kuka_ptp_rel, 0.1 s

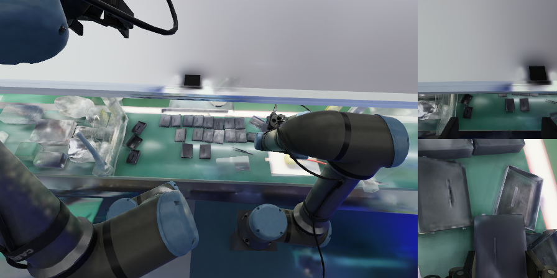R joints -95 -109 -135 -3 103 -81, 497 -361 29, 41 22 -89, 90 -23 36, 54. L joints -62 -67 -47 -130 78 26, 264 177 741, 50 1 -87, -1 -100 -2, 88. Camera -135 -45 1023, 49 1 -87, 4 -100 1

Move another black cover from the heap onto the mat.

R: PTP_REL {A1 -0.14, A2 0.97, A3 -0.12, A4 -0.88, A5 0.06, A6 -0.13}
R: GRIP(46.7)
